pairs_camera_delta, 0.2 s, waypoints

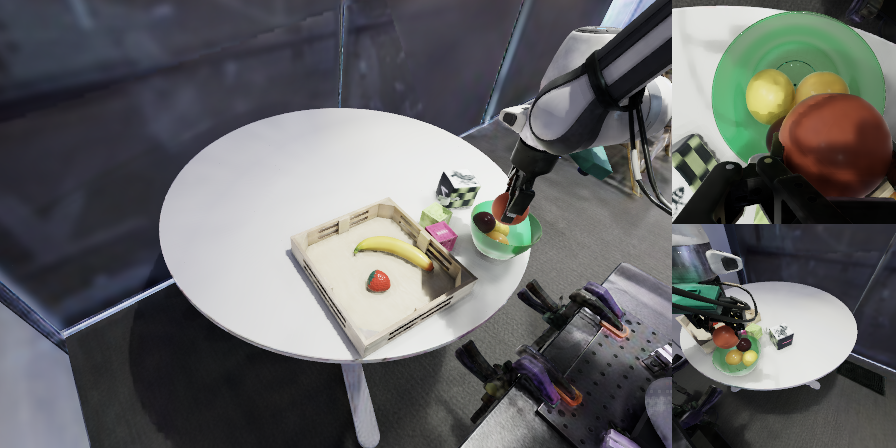R 366 -31 721, -2 71 70, -35 65 -67, 68. Camera 613, 2 -71 -70

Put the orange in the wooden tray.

position x=-38 y=+11 z=-34 rotation rx=-0.2 ry=+2.1 rz=+1.6 grip=-40
